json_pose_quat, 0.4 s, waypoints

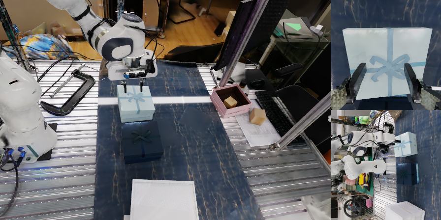R 387 168 126, 3 0 -100, 100 9 3, 60. Camera 317 -508 773, 22 63 -74, 97 -17 15
{"arm": {"position": [0.387, 0.168, 0.126], "rotation": [0.011, 0.673, 0.740, 0.009], "gripper": 0.060}}

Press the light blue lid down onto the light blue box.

{"arm": {"position": [0.380, 0.163, 0.125], "rotation": [0.005, 0.671, 0.742, 0.000]}}
